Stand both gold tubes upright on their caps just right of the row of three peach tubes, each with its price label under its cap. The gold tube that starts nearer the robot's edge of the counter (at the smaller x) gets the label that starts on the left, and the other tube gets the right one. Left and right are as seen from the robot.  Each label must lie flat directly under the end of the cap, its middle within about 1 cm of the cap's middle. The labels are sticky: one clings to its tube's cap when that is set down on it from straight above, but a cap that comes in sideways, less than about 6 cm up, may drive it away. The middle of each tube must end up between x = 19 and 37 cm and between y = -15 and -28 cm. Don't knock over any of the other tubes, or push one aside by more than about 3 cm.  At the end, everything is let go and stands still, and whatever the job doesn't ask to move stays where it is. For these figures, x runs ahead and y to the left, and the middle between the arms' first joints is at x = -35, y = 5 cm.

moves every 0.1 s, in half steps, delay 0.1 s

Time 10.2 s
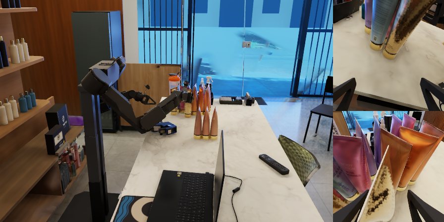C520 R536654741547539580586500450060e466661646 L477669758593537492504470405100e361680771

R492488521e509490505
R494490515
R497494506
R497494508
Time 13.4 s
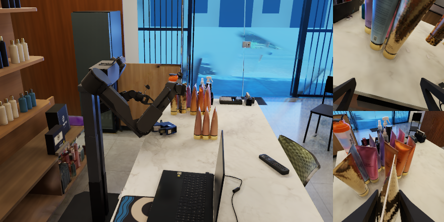C520 R525635719545539580587501451031e463658627 L477669758593537492504470405100e361680771

R492488467
R494488460
R498488462
R497488468
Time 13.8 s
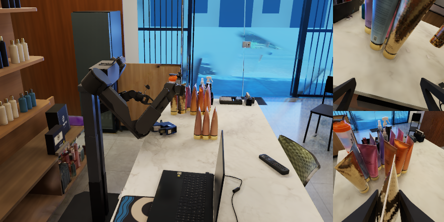C520 R523635716545539580587501450031e462659624 L477669758593537492504470405100e361680771

R495488470
R497490470
R497488468
R499488474
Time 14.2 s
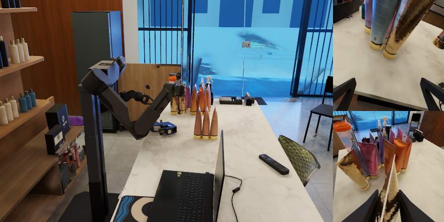C520 R522635712545539580587502451031e460659622 L477669758593537492504470405100e361680771

R500488480
R500490486
R500490486
R502490486
R502490486
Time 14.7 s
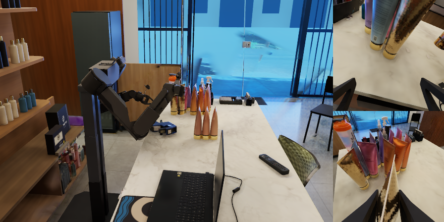C520 R522634712545538580587501450031e460659621 L477669758593537492504470405100e361680771

R503492488
R501496492
R500498498
R500498498
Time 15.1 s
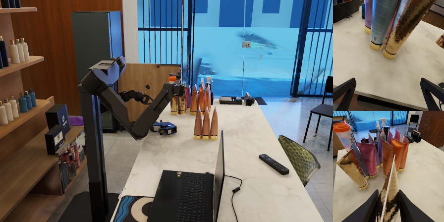C520 R522633710547538580586501450031e459659620 L477669758593537492504470405100e361680771

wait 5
R502522496
R503544492
R505566491
R508568495496502504490
R506560499
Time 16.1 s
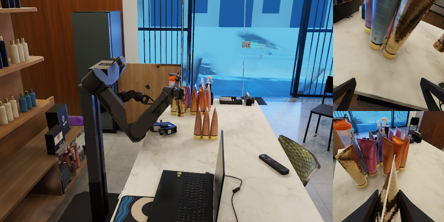C520 R522639709547535581587500450031e456662619 L477669758593537492504470405100e361680771

R506540499
R506534499
R506532501
R504536500
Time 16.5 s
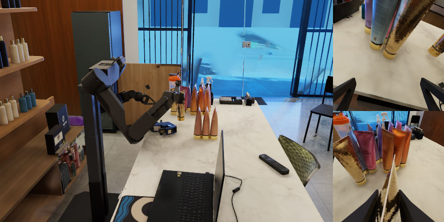C520 R522644709546535582587500451031e453664618 L477669758593537492504470405100e361680771

R504538500496502502490
R504534500
R504530500
R504530500
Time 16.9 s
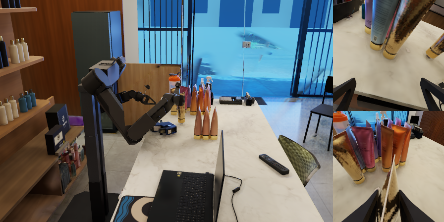C520 R522648709547535581587500450031e452665618 L477669758593537492504470405100e361680771

R504528500
R504524500
R504518500
R504514500
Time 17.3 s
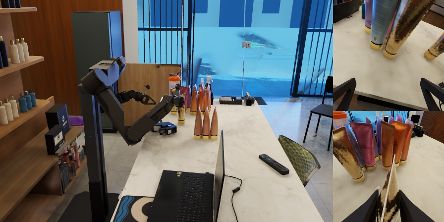C520 R522650709547535581587500450031e452666618 L477669758593537492504470405100e361680771

R504514502
R504514502
R502510502
R500504502
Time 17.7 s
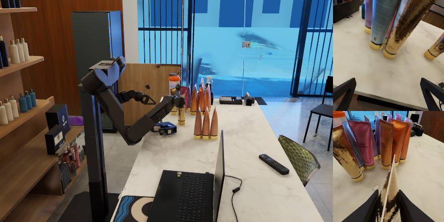C520 R523651709547536581586500450031e452666618 L477669758593537492504470405100e361680771

hold
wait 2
R500478500
R500452502
R498426500
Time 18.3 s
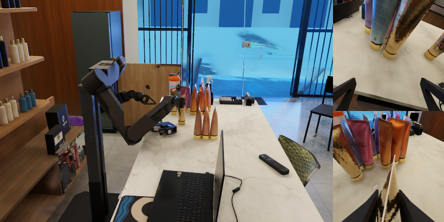C520 R523651708546540579586501449031e453664618 L477669758593537492504470405100e361680771

R496404504504498496490
R496400484505504491490
R495410468505510491490
R488442449505512493490
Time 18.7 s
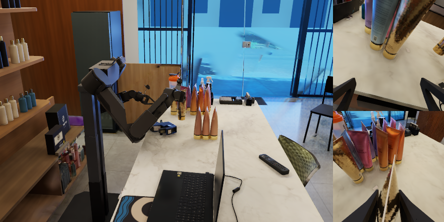C520 R523639704550540577584502445031e455661616 L477669758593537492504470405100e361680771

R491462431503514492490
R495480416502518496490
R491490418502518498490
R490488425502518498490
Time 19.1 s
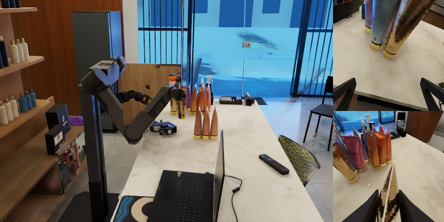C520 R523636692558539572578500437031e451661610 L477669758593537492504470405100e361680771

R490484425502518496490e459510470
R490484425502518496490e459510470
R492484422502518496490
R491488420500518496490
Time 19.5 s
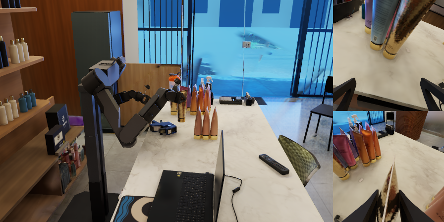C520 R522635678566539564569502428031e443663604 L477669758593537492504470405100e361680771

R493486420500520496490
R492486422500518496490
R490486425500518496490
R491486420502520496490
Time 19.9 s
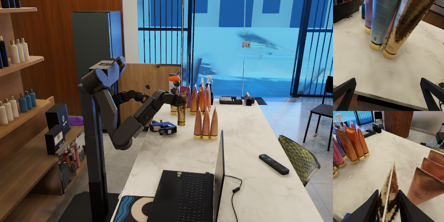C520 R522635661575539553558501418031e434662597 L477669758593537492504470405100e361680771

R492488424502518496490
R496488424500518496490
R500488422500518496490
R510490423500518496490
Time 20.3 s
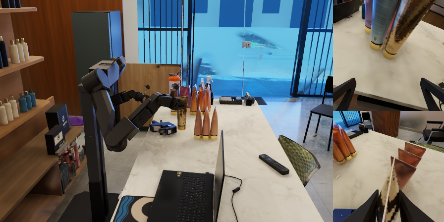C520 R521635648580538545549501413031e428662593 L477669758593537492504470405100e361680771

R520496421500520498490e483498490
R538504425500522500490e498500500
R549506432502522500490
R559510451502514502490
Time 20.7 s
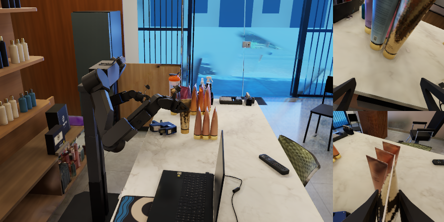C520 R526636634586538534537500407031e426661591 L477669758593537492504470405100e361680771

R569502464502506498490
R576500480
R577510490
R580512497
